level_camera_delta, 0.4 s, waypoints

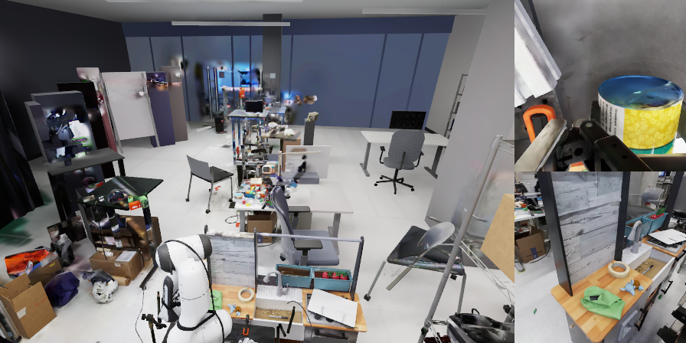R -416 1353 999, 0 100 3, -96 -1 28, 64. Camera 1710, 0 40 92, 100 0 0

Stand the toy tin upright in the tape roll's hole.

R507402521501498498461
